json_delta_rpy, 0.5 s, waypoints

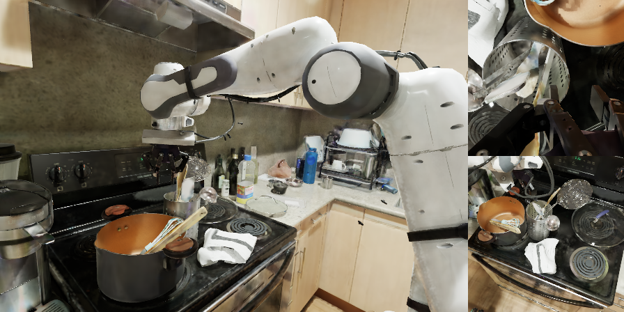R 700 -29 287, 11 -9 -99, 64 77 0, 40. Camera 95 453 515, 57 -80 -18, -80 -59 7

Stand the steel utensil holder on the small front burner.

{"arm": {"position": {"x": 4.8, "y": -0.3, "z": -3.1}, "rotation": {"roll": 0.9, "pitch": 1.5, "yaw": 1.6}}}
